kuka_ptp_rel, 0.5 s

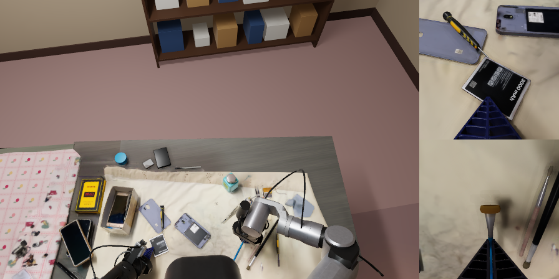R joints -56 -59 70 -106 -71 69 2, 286 -182 38, -4 7 -100, -53 -84 -4, 5. L joints 18 52 -27 -114 38 15 100, 279 200 15, 62 -46 -64, -60 -80 0, 0. Camera 65 -45 1320, 48 -2 -88, -5 -100 -1

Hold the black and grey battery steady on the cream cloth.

R: PTP_REL {A1 0.93, A2 0.63, A3 0.28, A4 4.34, A5 -2.03, A6 -0.58, A7 -2.88}
R: GRIP(0.0)
